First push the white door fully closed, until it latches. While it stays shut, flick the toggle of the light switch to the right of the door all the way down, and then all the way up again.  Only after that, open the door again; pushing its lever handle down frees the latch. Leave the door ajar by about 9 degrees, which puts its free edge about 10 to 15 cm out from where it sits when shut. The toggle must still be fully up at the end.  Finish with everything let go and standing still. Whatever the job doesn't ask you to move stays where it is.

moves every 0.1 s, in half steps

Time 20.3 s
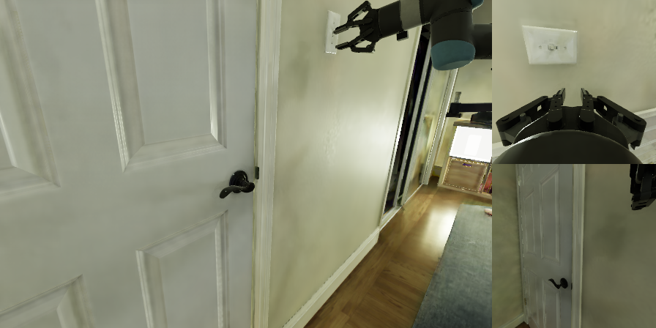C518 R574469454424524561518597485034

R584434599507490507500
R568454586507492507500
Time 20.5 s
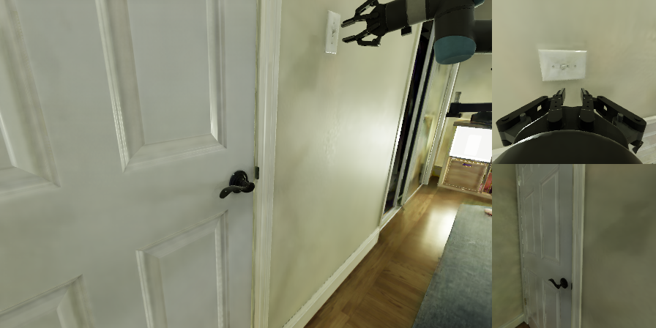C518 R581463463422520559516598487034

R555468575505492506500
R535486551502496504500
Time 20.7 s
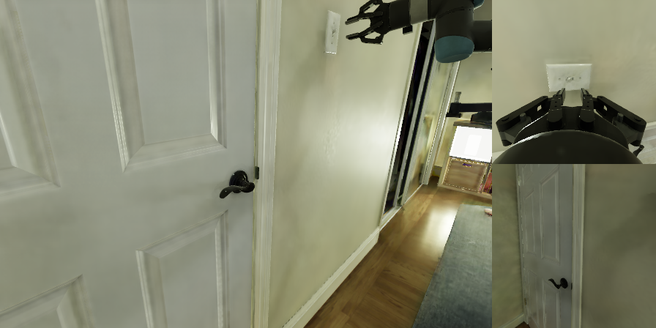C518 R586461469420518558514598489034

R524492538502496502500
R510498517
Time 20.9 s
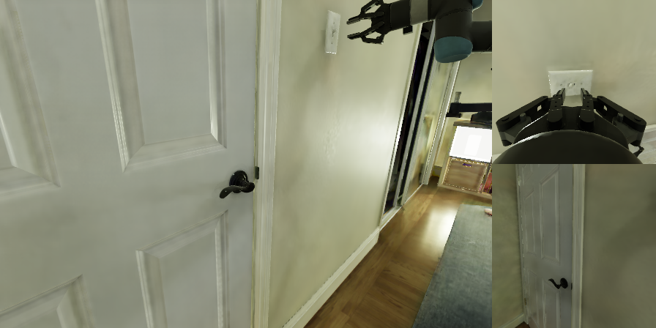C518 R588460472420518557514598489034

R503498508
hold
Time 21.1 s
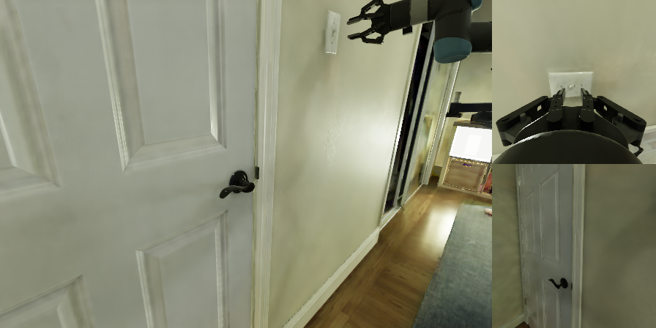C518 R588460473420517557514598490034

hold
R492500503502500504500
R487502507505500506500
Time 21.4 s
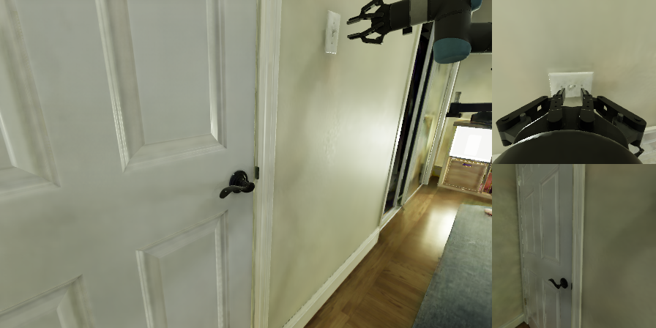C518 R588460473420516557513599490034

R475504516507500511500
R470504519509500513500
